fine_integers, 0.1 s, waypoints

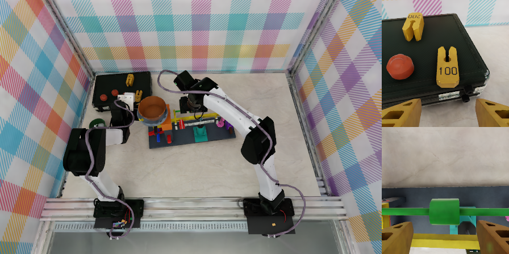R 385 0 174, 39 9 -92, 13 -99 -5, 57. L 461 279 99, 91 -8 -40, -9 -100 0, 48. Camera -163 1 960, 50 1 -87, -1 -100 -1
38465,33,17392,-30017,-1855,-6134,5727,46103,27870,9923,25884,-1164,16846,4767

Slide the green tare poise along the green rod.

37949,-551,15165,-30654,-2003,-5491,5844,46094,27856,9925,25849,-1160,16907,4794
